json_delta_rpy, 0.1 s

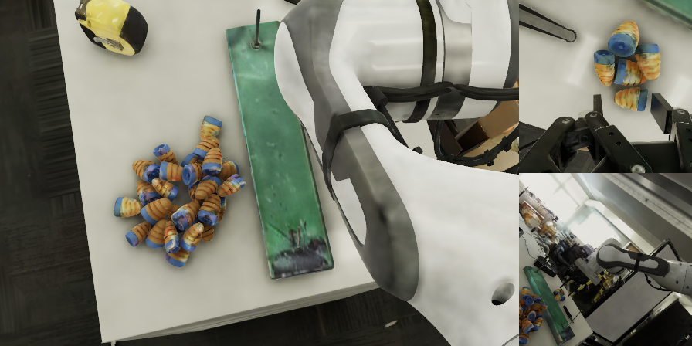R 732 -13 33, -2 0 -100, 85 52 -2, 51. Camera 462 148 700, 26 -2 -97, -8 -100 0

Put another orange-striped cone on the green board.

{"arm": {"position": {"x": -0.3, "y": 0.1, "z": -1.0}, "rotation": {"roll": 0.0, "pitch": -0.1, "yaw": 0.0}, "grip": 0.58}}
